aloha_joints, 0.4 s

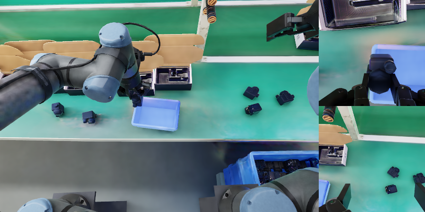R joints -73 -55 -111 -76 83 15, 381 -365 431, 49 0 -87, -1 -100 -1, 87. L joints -105 -93 -117 -60 90 -8, 411 54 140, 1 0 -100, -15 -99 0, 32. Camera 39 -61 772, 45 3 -89, -4 -100 -6
[-1.837, -1.621, -2.038, -1.048, 1.575, -0.135, 0.36, -1.275, -0.956, -1.941, -1.320, 1.442, 0.253, 0.99]

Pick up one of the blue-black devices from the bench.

[-1.861, -1.632, -2.039, -1.035, 1.575, -0.124, 0.00, -1.275, -0.956, -1.941, -1.320, 1.442, 0.253, 1.00]
